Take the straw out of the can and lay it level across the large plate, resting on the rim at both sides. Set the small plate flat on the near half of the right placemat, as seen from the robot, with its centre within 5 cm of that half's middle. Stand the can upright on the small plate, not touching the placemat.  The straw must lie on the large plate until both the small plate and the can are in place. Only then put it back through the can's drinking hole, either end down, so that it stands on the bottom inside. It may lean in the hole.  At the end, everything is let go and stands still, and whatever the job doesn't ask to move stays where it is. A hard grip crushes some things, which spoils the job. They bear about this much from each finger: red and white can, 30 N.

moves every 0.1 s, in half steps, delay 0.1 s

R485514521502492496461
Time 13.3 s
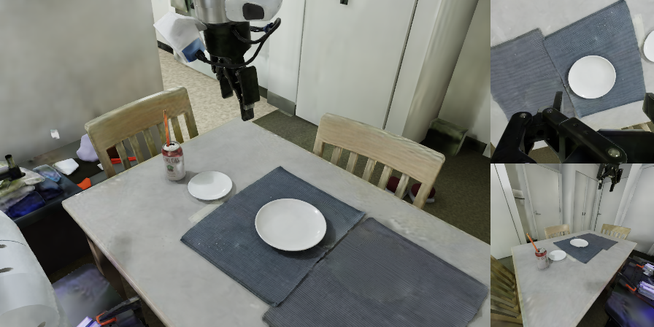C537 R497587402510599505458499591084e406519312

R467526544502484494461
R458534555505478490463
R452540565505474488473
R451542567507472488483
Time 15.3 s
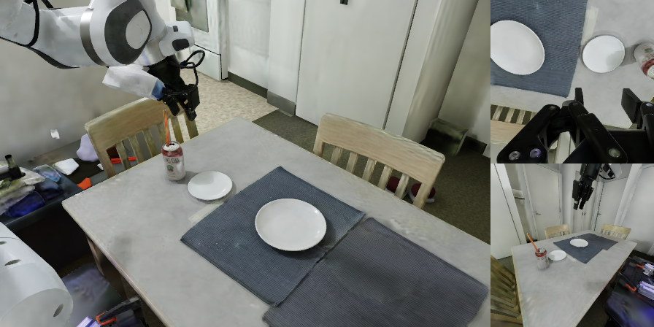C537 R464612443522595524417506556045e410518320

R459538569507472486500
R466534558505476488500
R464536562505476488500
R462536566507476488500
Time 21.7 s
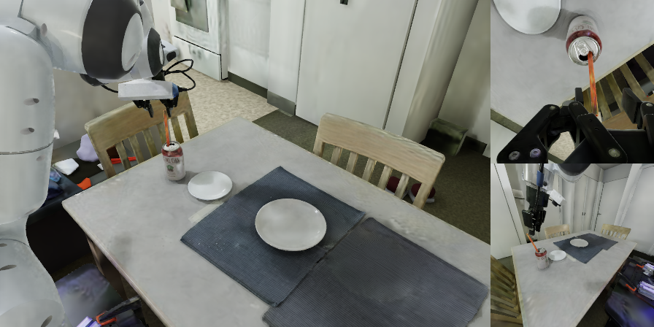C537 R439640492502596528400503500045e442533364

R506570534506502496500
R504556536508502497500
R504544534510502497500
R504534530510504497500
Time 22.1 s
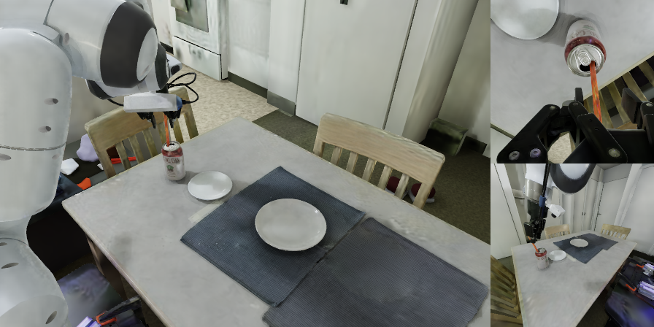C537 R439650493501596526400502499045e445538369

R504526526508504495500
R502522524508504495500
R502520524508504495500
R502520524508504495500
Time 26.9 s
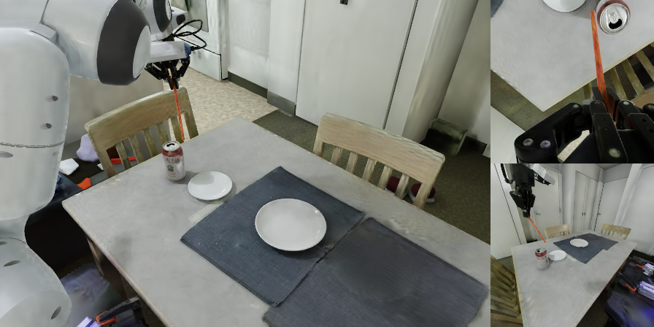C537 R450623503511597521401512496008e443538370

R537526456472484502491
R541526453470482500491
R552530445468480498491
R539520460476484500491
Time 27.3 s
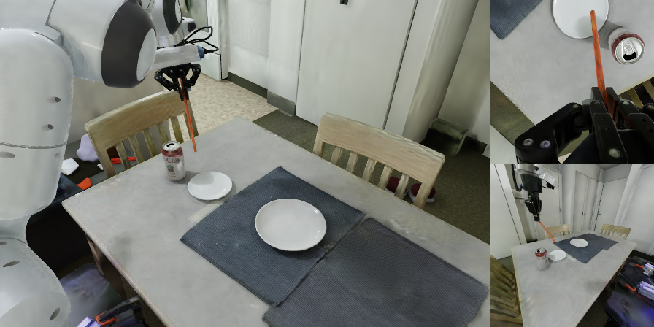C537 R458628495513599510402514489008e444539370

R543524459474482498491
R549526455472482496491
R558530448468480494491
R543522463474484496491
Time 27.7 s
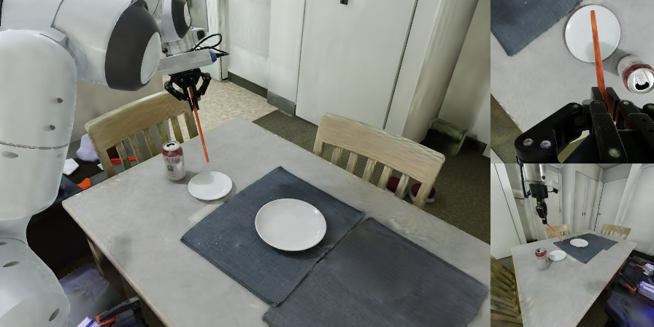C537 R466633488516599499403516481008e446540371

R545524461474484498491
R547528457472482496491
R557532450468480496491
R543524463474484498491
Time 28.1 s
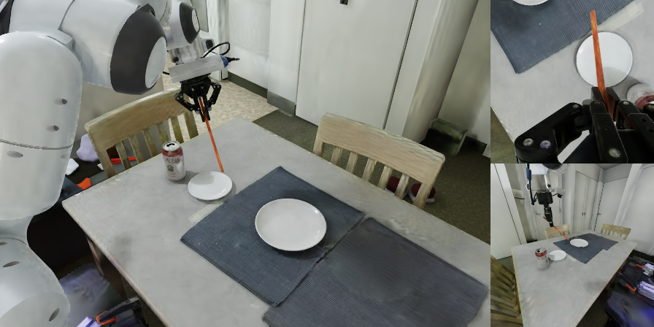C537 R474638481521597489405518474008e447541372

R543528463472484498491
R545530459470482496491
R553534451466482496491
R538526464474484498491
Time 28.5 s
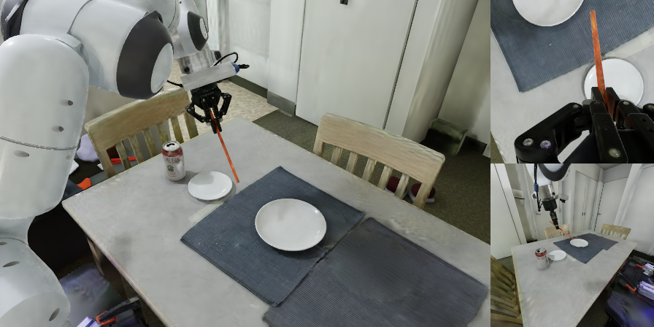C537 R482643474526594479408518466008e449544374

R540528465474484498491
R545530461470484496491
R553536453466482494491
R538528466472486496491
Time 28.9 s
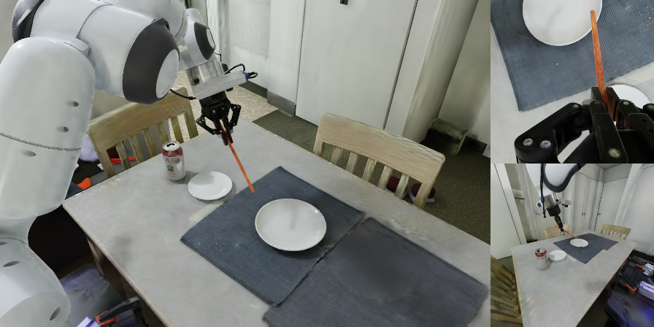C537 R490649467531590471411517458008e451546375

R538532466472486498491
R543532463470486498491
R551536455466484496491
R538528466472486498491
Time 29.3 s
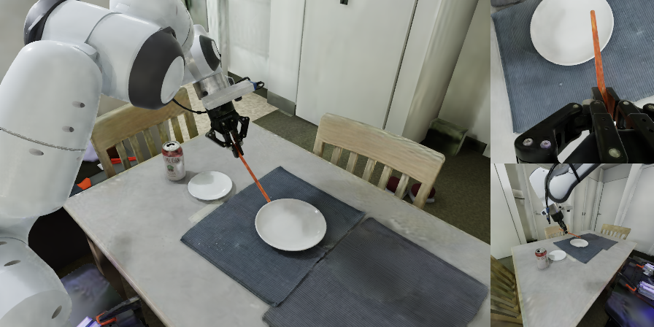C537 R497655461537585463414516451008e452549377

R538532466472486496491
R543534463470486496491
R551538455466484494491
R536530466472488498491
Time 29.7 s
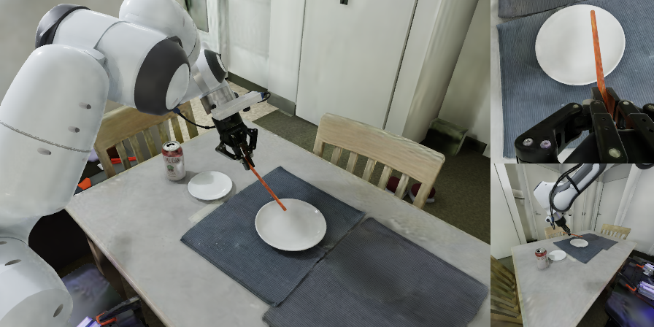C537 R505661455543579456418514444008e454553380

R539532462472488498491
R543532461470488496491
R551536453466486494491
R536530464470488496491
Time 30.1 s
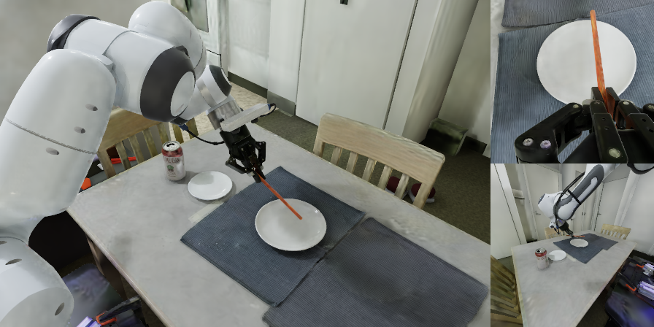C537 R512667449549572451422511438008e455557382

R534538464470490496492
R534540466472490496491
R538542466472490496491
R532536472474492498491
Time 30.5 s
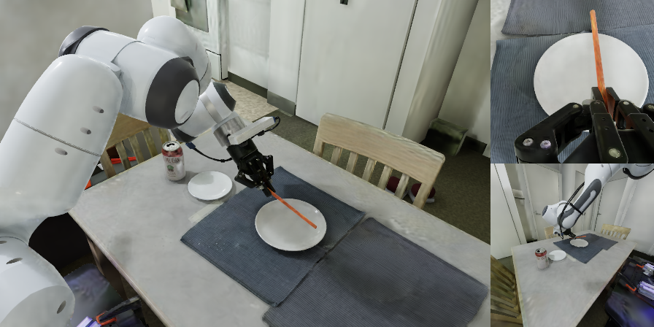C537 R519674442555564446426507433008e456561384

R521536483480494499491
R510532495486496501491
R504530502488498501491
R500526506490500501491
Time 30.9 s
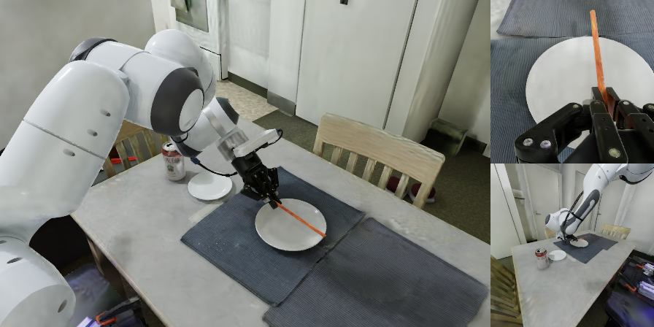C537 R523681438558559444429503430008e457566386

R501522508492500501491
R501520508494500502491
R502518506494500502491
R502518506494500502491
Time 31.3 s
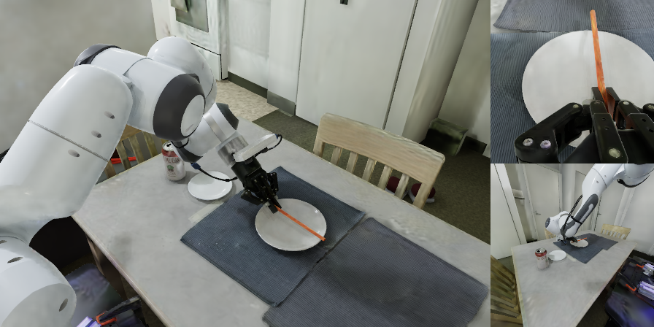C537 R523685438558558443429502430008e458569387

R502520506494500502491
R501516508
R499510508
R499504508
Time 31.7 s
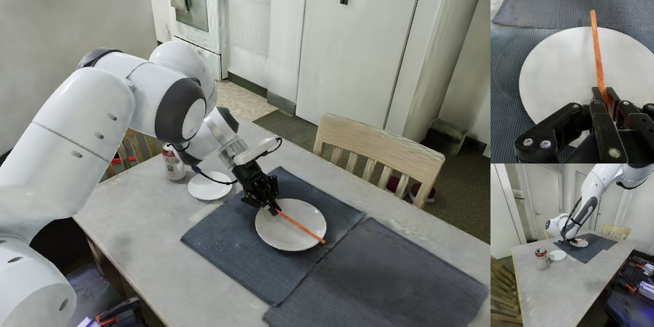C537 R523687438558558443429502429008e458571388

R499502508
R499500508
R499500508
R500500506
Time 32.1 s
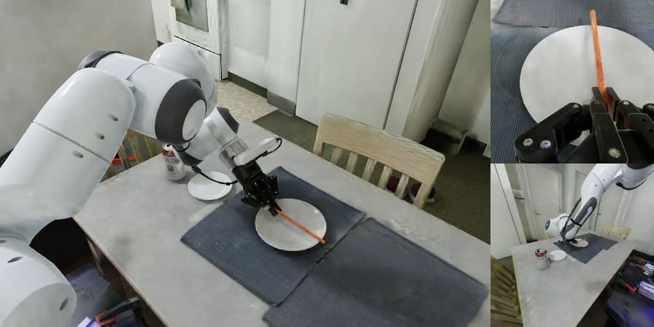C537 R523687439559558443429502429008e458571388

hold
R498498496
R496498496
R496498496
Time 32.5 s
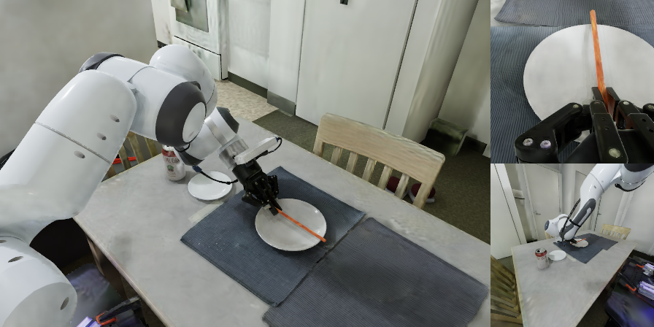C537 R523688440559557443430501429008e458573389

R496498496
R494500498
R494500498
R496500498
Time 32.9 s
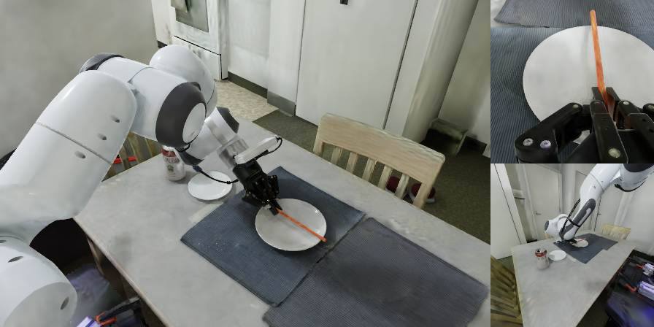C537 R523687439559557442430500429008e457573389

hold
hold
hold
hold
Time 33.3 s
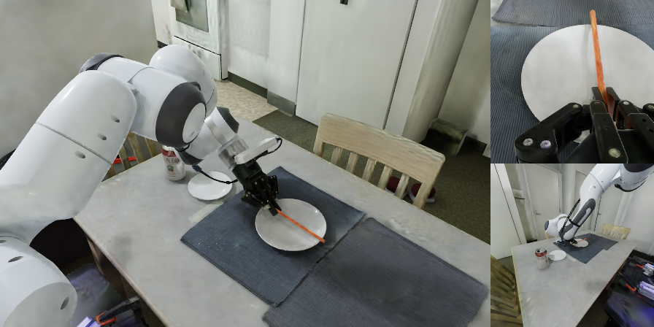C537 R523688439558557442429500430008e457573389

R502502500
R504506502502500502491
R504508504
R506512506
R506512506
R506512504
R504512504502500502532
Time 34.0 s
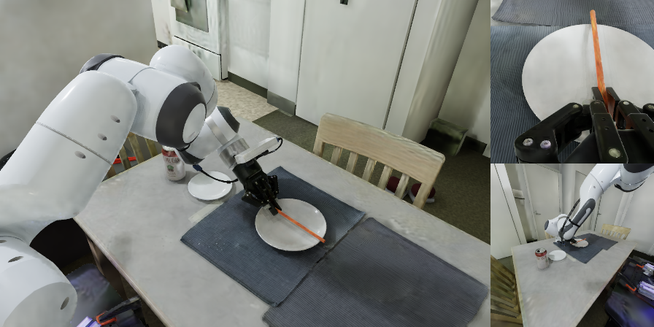C537 R523688440558557442429500430008e458573389

R504510504502500502532
R504510504504500502531
R504510504502500502522
R504510502502500502513
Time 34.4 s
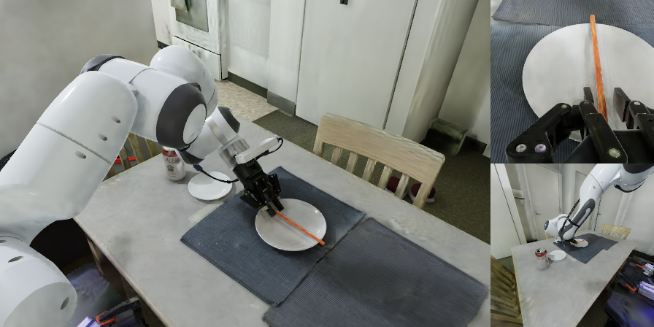C537 R523688440557557442429500430031e458574389

R502510502
R502508502
R502504502
R500502504
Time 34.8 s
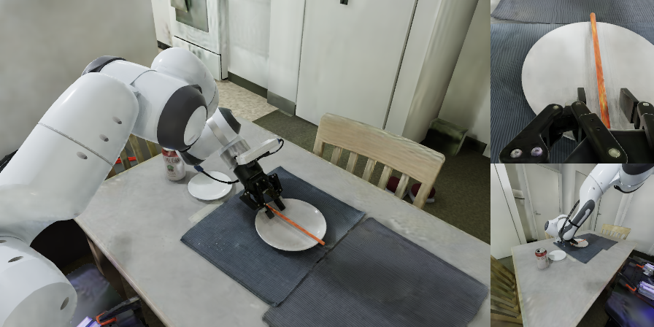C537 R524689440557558441429499430040e458574389

hold
hold
hold
hold
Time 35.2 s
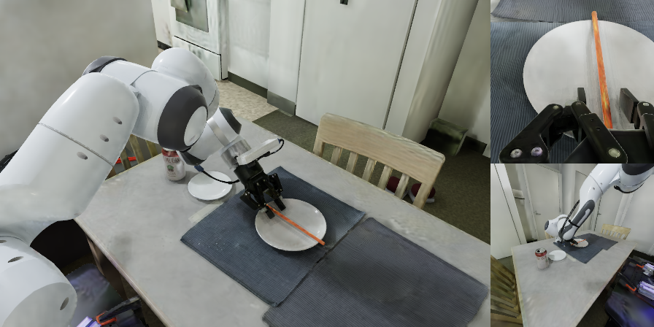C537 R524689440557558442429499430040e458574389

R498466500
R496432500
R471422510514500497485
R443422516524502496485
R429438511526502494487
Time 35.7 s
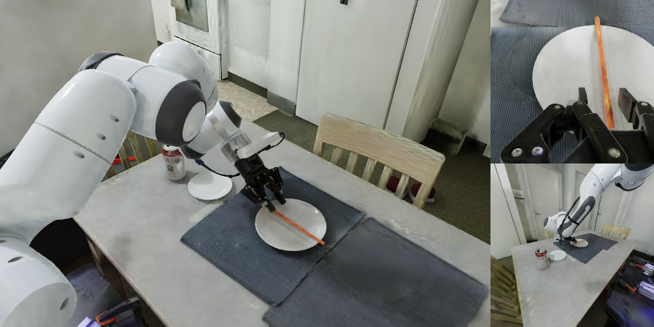C537 R523684443557561444429502430033e457571388

R413462506533504492500
R407480506537504490500
R412492502535506490500
R410492502537506490500
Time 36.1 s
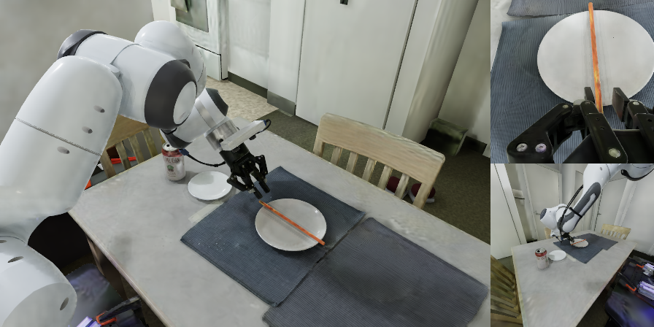C537 R512679449557568454428514432025e454562385

R407492506537506488500
R416490504535504488500
R413488506537504486500
R413488510539504487500
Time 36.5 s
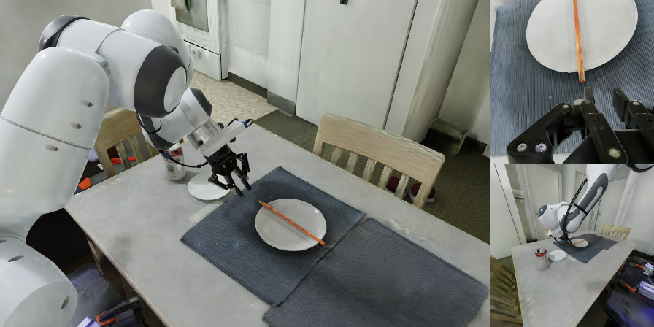C537 R499681454557575465426527438025e451556383

R423486509537502484500
R421486511537502484500
R419488513539502485500
R425488511537502486500
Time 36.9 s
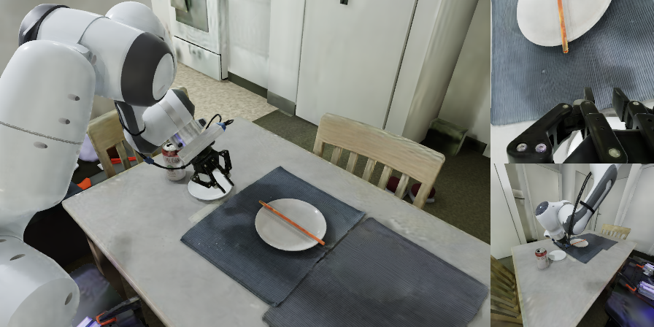C537 R486681459559578478426541447025e446551382

R423488511539502485500
R421488513541502485500
R425490511539500487500
R421490513539500487500
